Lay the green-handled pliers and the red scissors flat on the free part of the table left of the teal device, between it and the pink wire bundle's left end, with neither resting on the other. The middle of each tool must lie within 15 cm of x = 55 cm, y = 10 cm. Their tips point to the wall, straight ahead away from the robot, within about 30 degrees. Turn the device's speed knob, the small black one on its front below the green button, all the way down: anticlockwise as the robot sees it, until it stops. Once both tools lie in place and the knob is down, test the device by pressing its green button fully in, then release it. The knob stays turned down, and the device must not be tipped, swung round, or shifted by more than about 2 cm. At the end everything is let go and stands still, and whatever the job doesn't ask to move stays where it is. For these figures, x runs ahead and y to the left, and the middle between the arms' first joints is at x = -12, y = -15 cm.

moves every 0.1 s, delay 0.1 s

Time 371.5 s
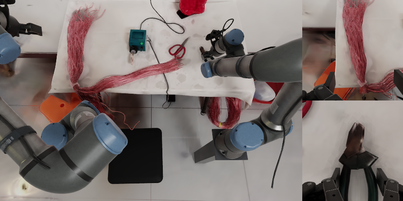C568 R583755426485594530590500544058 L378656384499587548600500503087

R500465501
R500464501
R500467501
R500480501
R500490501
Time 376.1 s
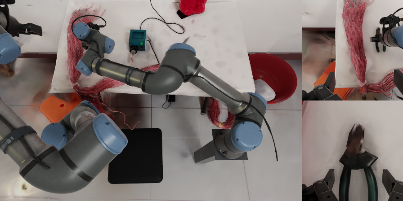C568 R415756438498594534600500505074 L378656384499587548600500503087

hold
hold
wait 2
R500487500
R500474500
R500454500
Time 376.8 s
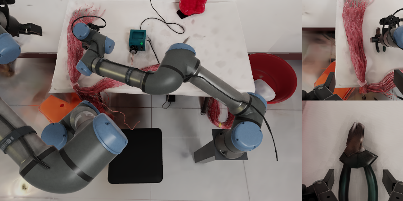C568 R415754438499594534600499505074 L378656384499587548600500503087

R500444500
R512440500499502501500
R522442499498504501500
R545457499497508501500
R559471499496511501500
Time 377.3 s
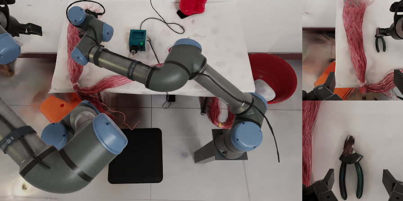C568 R420731437499594533600500502074 L378656384499587548600500503087

R571488499495513502460
R571494499495514503460
R572501498495514502461
R571501498495514502476
R571501498495513502491
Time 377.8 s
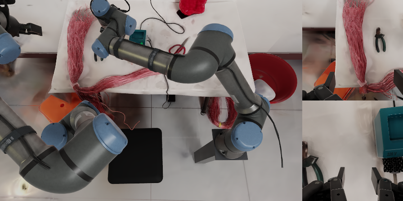C568 R454727435504597524598502479033 L378656384499587548600500503087

R572502498495513502500
R572501498496513502500
R572502498495514502500
R571502498495514502500
R571502498495514502500
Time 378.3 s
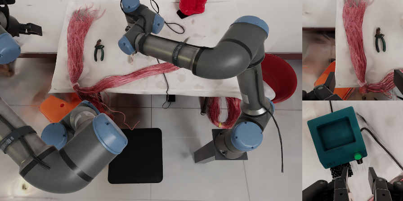C568 R484728434505598517592502461034 L378656384499587548600500503087

R571502498496513502500
R572502498495513502500
R571507498495512502500
R570512498496512501500
R560520498497509501500
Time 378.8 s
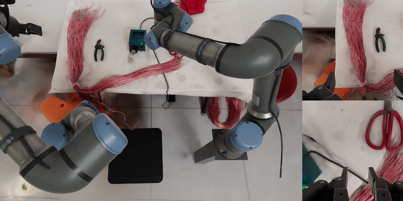C568 R516731432505600508582501443034 L378656384499587548600500503087

R552525498498506501500
R537526499
R528523500
R513512500
R506506500
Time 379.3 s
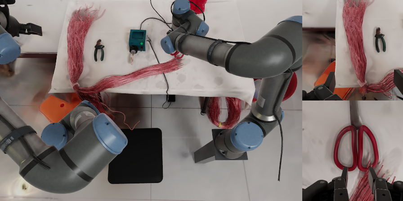C568 R535741432504600506578500438034 L378656384499587548600500503087

hold
hold
R503507505
R505513510500499500500
R507523514500498500500
R507528514500497500500
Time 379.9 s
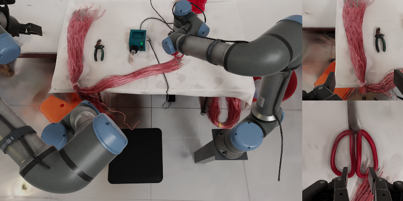C568 R537745434504600505579500438034 L378656384499587548600500503087

R505529510
R503526504
R501519500
R501514500
R501506500500500500466
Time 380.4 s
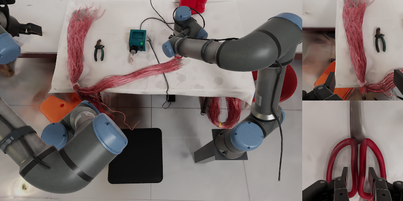C568 R538756437504600506580500440034 L378656384499587548600500503087

R501502500500500500466
R501500500500500500468
R500500500500500500475
R500500500500500500476
R501500501500500500476
R505498505
R510496509
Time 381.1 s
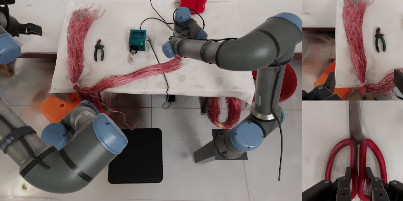C568 R539757437504600506580500440025 L378656384499587548600500503087

R512482511
R511470510
R506458506
R502456503
R500471501
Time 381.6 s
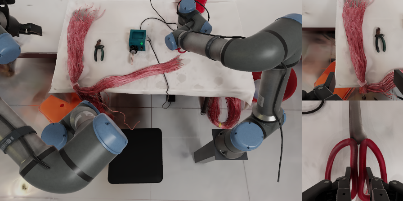C568 R543746440504600505580500440025 L378656384499587548600500503087

R500487501
hold
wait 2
R486493499500497500490
R471486497500494500490
R449477495500490500490
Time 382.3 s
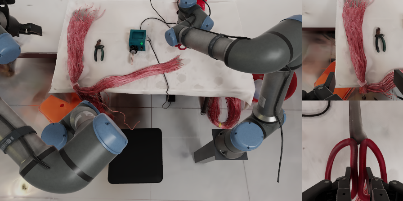C568 R541739440504600506581500442025 L378656384499587548600500503087

R439475494500488500490
R430477493500487500490
R429482493500486500490
R428488492500486500490
R427492493500486500490
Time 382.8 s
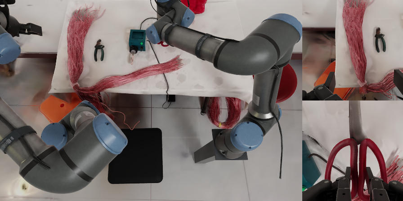C568 R512729438503600507591500458025 L378656384499587548600500503087

R426498492500486499490
R426500493499486499490
R426502492499486499490
R426502492500487500490
R426503491500487500490
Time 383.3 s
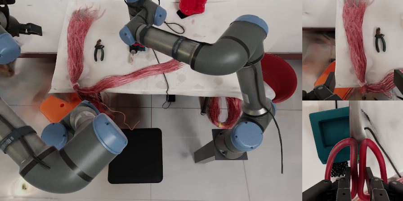C568 R478727435502600507598500479025 L378656384499587548600500503087

R427504492500487500490
R432516493500487500490
R438528493500488500490
R458542495500492499490
R473547496500495499490
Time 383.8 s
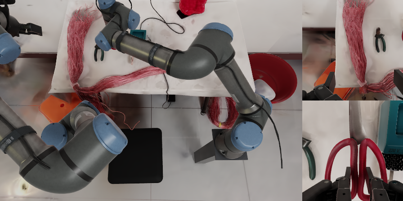C568 R448734433500600507600500499024 L378656384499587548600500503087

R489548498
R494544498
R499535499
R500528499
R500518499
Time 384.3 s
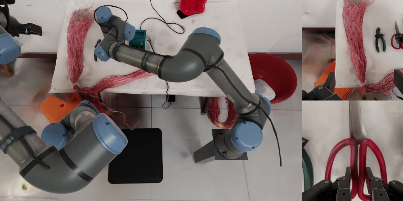C568 R443752432500600507600500502024 L378656384499587548600500503087

R500513499
R499507499499500500514
R500506499499500500509
R500503499500500500509
R501502500
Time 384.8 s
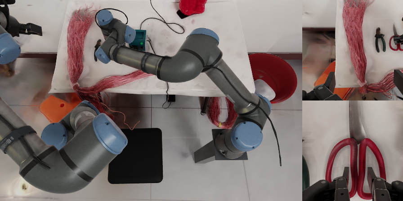C568 R443756432500600507600500502033 L378656384499587548600500503087

hold
hold
hold
R499488499
R499476500
R501458500
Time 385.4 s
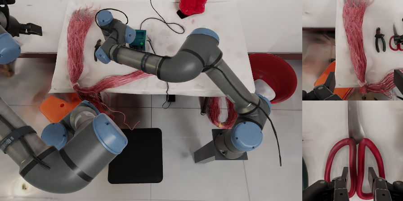C568 R443754432500600507600500502033 L378656384499587548600500503087

R502450500
R514448498505501501500
R526453497510502502500
R544468494517503504500
R552481493520503505500
